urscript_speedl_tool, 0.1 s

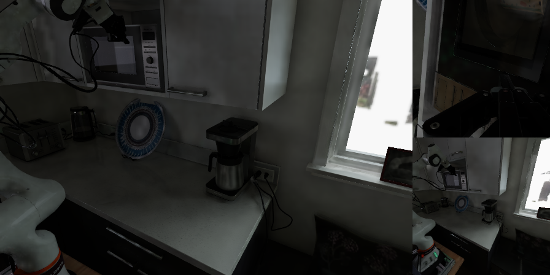R -341 -14 1079, 26 64 72, 20 -77 61, 0. Camera 712, 0 37 93, 100 0 0

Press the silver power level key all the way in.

speedl(in_tool([-0.053, -0.025, 0.008, -0.59, -0.04, 0.06]), a=5)
rq_move(255)
